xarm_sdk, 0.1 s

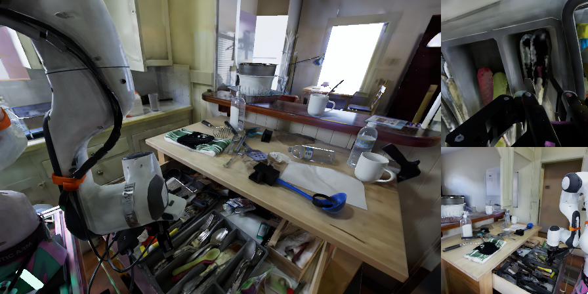R 297 -161 -143, 5 -14 -99, 14 98 -13, 22. Camera 177 -527 415, 60 66 -45, 75 -66 3
arm.set_servo_cartesian([297.5, -161.4, -143.1, -172.3, 3.9, 172.2])
arm.set_gripper_position(216)

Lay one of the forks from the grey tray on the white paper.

arm.set_servo_cartesian([305.0, -160.5, -150.5, -172.1, 4.3, 172.3])
arm.set_gripper_position(214)
